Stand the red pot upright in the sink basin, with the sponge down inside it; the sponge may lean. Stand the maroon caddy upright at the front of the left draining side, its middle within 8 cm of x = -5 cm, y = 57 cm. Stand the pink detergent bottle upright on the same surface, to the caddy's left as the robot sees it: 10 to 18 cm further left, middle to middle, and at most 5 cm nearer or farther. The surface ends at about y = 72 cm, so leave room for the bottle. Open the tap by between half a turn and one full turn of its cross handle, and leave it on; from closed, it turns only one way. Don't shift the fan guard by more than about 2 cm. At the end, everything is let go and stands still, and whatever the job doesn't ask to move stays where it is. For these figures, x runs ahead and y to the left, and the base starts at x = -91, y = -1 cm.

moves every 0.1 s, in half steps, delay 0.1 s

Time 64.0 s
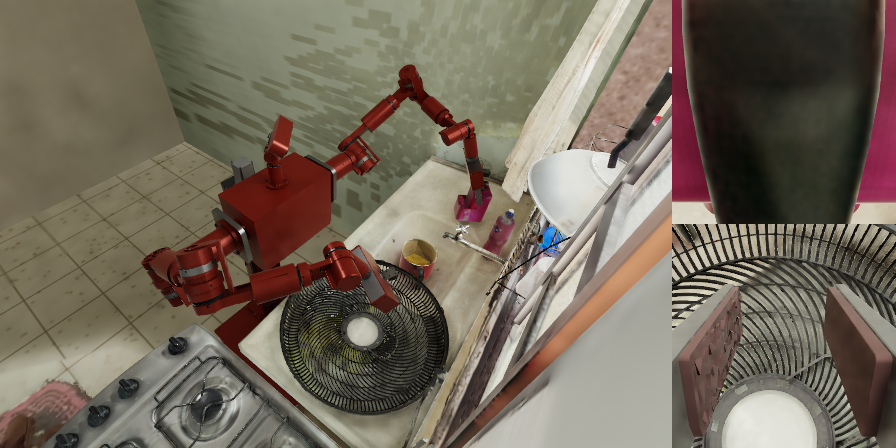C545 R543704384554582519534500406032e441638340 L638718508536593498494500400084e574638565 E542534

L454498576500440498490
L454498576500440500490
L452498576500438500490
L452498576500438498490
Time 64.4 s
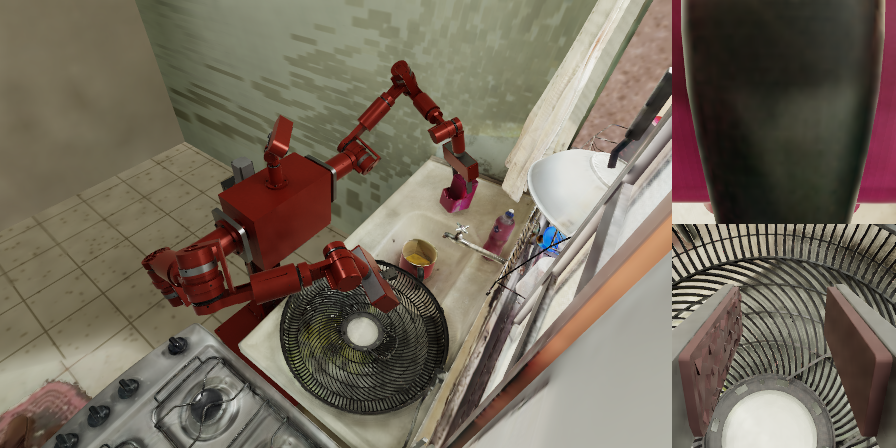C545 R543704384554582519534500406032e441638340 L627718526533593517545500411084e567635570 E542534

L454500574502444500490
L454502572502448500490
L458508566500460500490e482518534
L462512560500472500490e482526542
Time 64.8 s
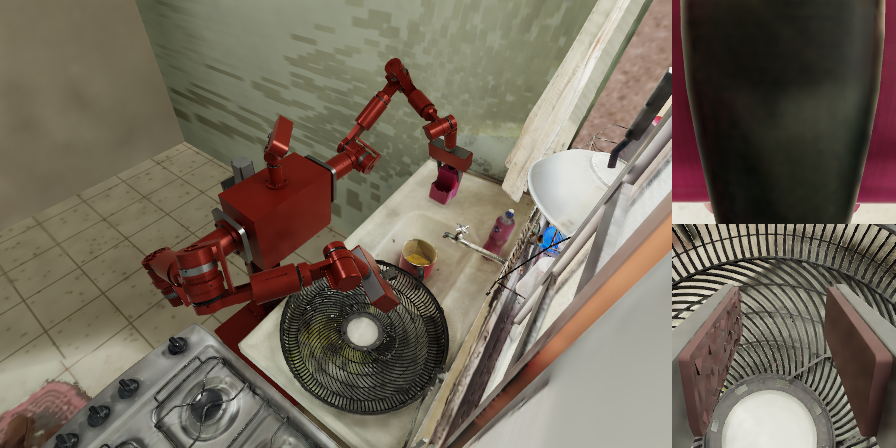C545 R543704384554582519534500406032e441638340 L618718540525593528573500432084e563635574 E542534

L474518544500484500490
L482520530500494500490
L490518516
L496516506
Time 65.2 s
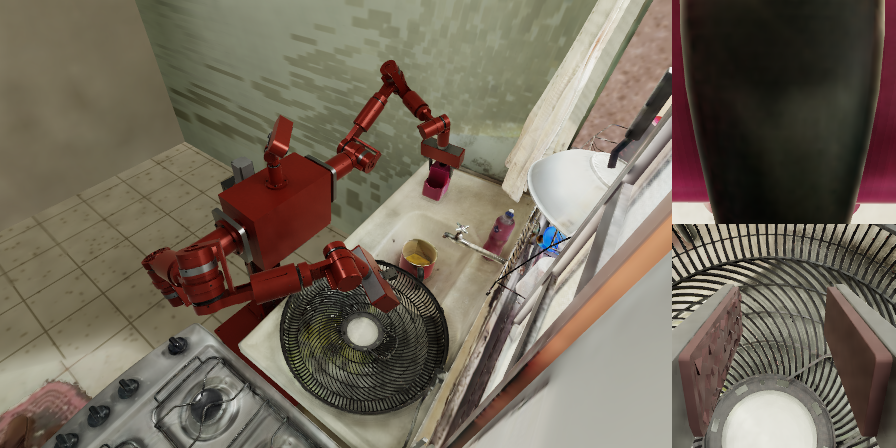C545 R543704384554582519535500406032e441638340 L612722549522593531580501440084e560639581 E542534

L498510502
hold
hold
hold
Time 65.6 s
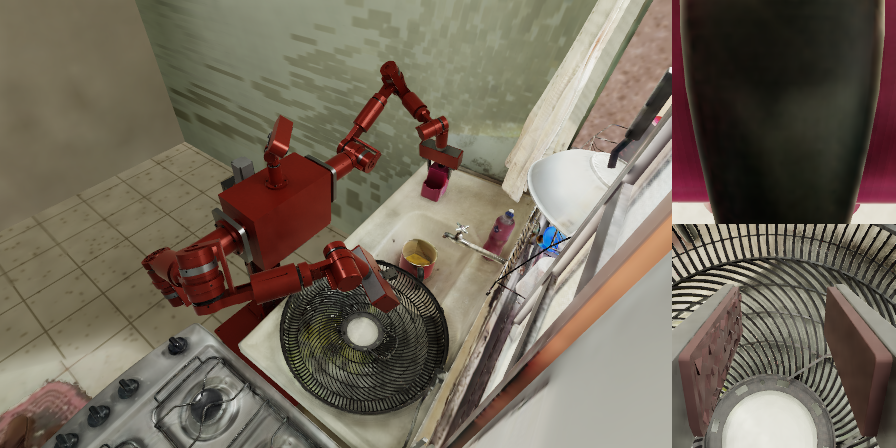C545 R543704384554582519535500406032e441638340 L612723549522593530580501440084e560640582 E542534

hold
L500500500500500500514
L500500502500500500511
L500500500500500500507
hold
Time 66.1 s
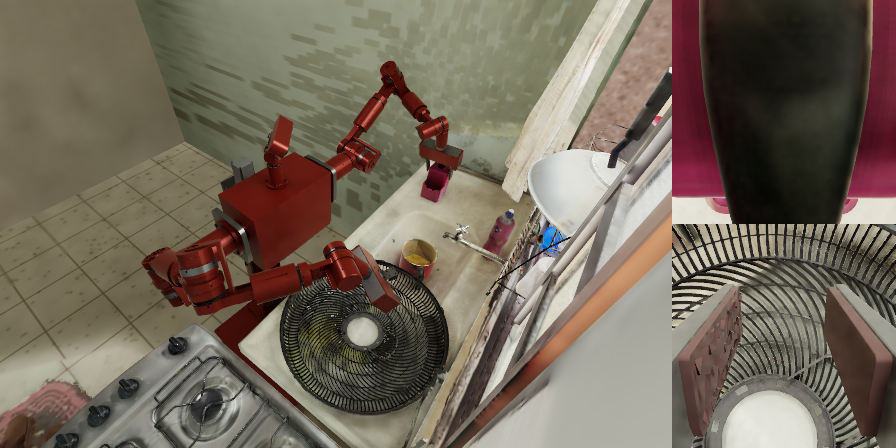C545 R543704384554582519535500406032e441638340 L612723549522593530580501440095e560640582 E542534

hold
hold
L500478500
L500454502
L502434498
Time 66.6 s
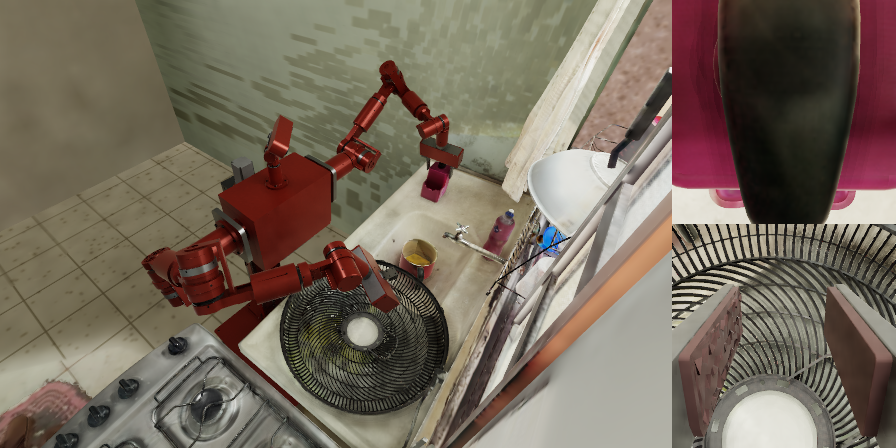C545 R543704384554582519535500406032e441638340 L612720549522593530580501440095e559639581 E542534

L502422496500502498500
L508420478502514496500
L512422458504526496500
L516432432506542494500
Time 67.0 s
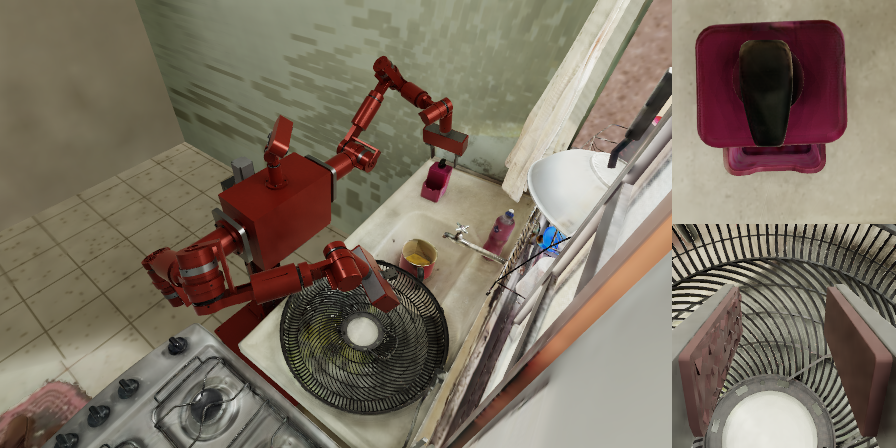C545 R543704384554582520535500406032e441638340 L613704546526592529576500435095e556633578 E542534

L522440414506554490500
L524444402506560488500
L526446394506564488500
L526452392506564486500
